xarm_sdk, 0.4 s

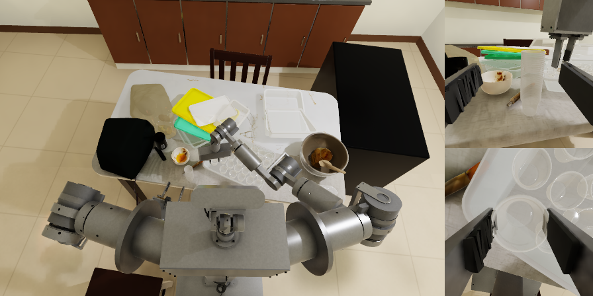R 438 45 92, 11 2 -99, 21 -98 0, 41. L 268 233 129, 95 -30 6, -31 -95 1, 72. Camera -197 24 1382, 48 -1 -87, 1 -100 2
right.set_servo_cartesian([438.5, 45.2, 91.9, 180.0, -6.3, 12.4])
right.set_gripper_position(360)
left.set_servo_cartesian([268.4, 233.1, 129.0, 10.5, -86.3, 151.7])
left.set_gripper_position(640)

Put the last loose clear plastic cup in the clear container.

right.set_servo_cartesian([438.0, 46.1, 63.7, 180.0, -6.3, 11.9])
right.set_gripper_position(333)
left.set_servo_cartesian([268.5, 233.1, 129.0, 10.6, -86.3, 151.6])
left.set_gripper_position(629)
